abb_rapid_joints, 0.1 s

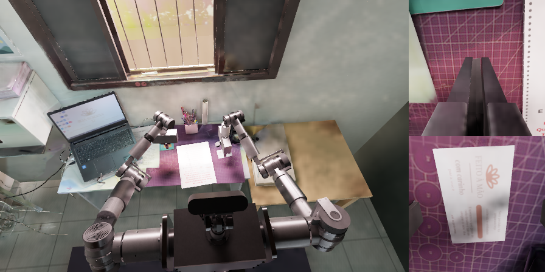R joints 164 -101 -110 -30 17 102 -76, 592 -119 46, 1 1 -100, 99 10 1, 76. L joints -144 -93 136 -62 -36 104 -40, 613 227 92, 0 0 -100, -6 -100 0, 0. Camera -159 38 1314, 56 -3 -83, -8 -100 -2
T_ROB_R: MoveAbsJ [163.9,-101.3,-110.0,-30.0,16.8,102.4,-75.9], vmax, fine, tool0;
T_ROB_R: g_MoveTo 75.9;
T_ROB_L: MoveAbsJ [-144.4,-93.2,136.5,-61.7,-36.0,103.9,-39.6], vmax, fine, tool0;
T_ROB_L: g_MoveTo 0.0;

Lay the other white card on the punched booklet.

T_ROB_R: MoveAbsJ [161.9,-100.4,-110.2,-31.1,16.8,101.5,-75.9], vmax, fine, tool0;
T_ROB_R: g_MoveTo 76.4;
T_ROB_L: g_MoveTo 0.3;
